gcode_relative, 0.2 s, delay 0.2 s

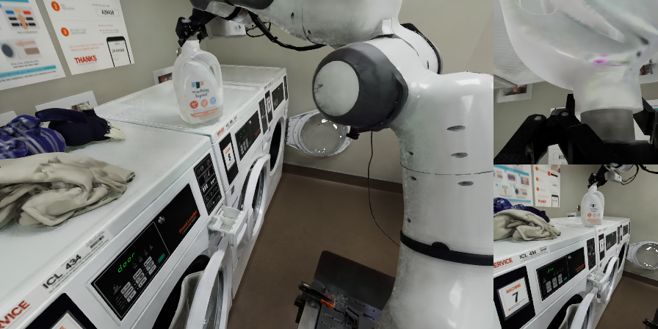R 753 -360 285, 74 -20 -64, 26 97 0, 56. Camera 189 318 349, 39 -75 -53, -89 -46 0

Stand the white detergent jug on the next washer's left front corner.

G91 G1 X0.0 Y0.4 Z-5.2 A0.0 B-0.1 C-0.2 S16.2
